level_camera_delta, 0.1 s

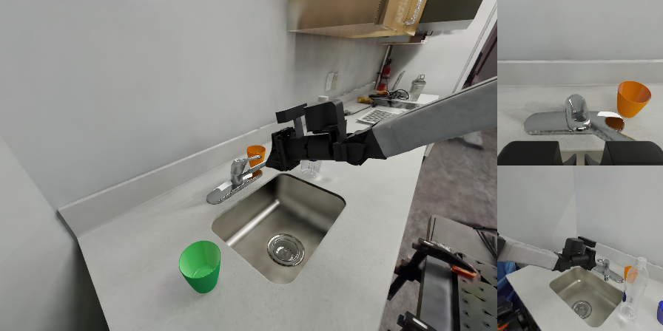R 59 277 476, -67 35 66, 70 -1 72, 9. Camera 412, -1 51 86, 100 1 0

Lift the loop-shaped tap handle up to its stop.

R500511502499500499501
